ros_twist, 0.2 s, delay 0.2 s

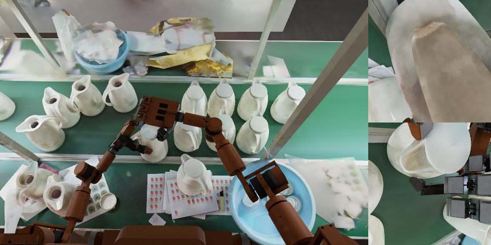R 544 112 219, 0 -9 -100, -91 -42 4, 48, tips -129 -47 137, -173 -124 122, -120 -130 129, -98 -156 116. L 516 139 125, -49 -76 -42, 76 -14 -64, 89, tips -127 31 147, -189 154 115, -162 182 115, -131 203 105. Camera 27 -47 1271, 47 2 -88, 1 -100 -2

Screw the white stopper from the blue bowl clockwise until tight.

right_twist: {linear: {x: -0.001, y: -0.002, z: 0.000}, angular: {x: -0.01, y: -0.05, z: -0.31}}
right_gripper: {position: 0.046}
right_thumb: {thumb_x: 0.000, thumb_y: 0.000, thumb_z: 0.000}
right_index: {index_x: 0.000, index_y: 0.000, index_z: 0.000}
right_middle: {middle_x: 0.000, middle_y: 0.000, middle_z: 0.000}
right_ring: {ring_x: 0.000, ring_y: 0.000, ring_z: 0.000}
left_twist: {linear: {x: 0.005, y: 0.007, z: 0.002}, angular: {x: 0.01, y: -0.01, z: 0.02}}
left_gripper: {position: 0.087}
left_thumb: {thumb_x: 0.000, thumb_y: 0.000, thumb_z: 0.000}
left_index: {index_x: 0.000, index_y: 0.000, index_z: 0.000}
left_middle: {middle_x: 0.000, middle_y: 0.000, middle_z: 0.000}
left_ring: {ring_x: 0.000, ring_y: 0.000, ring_z: 0.000}
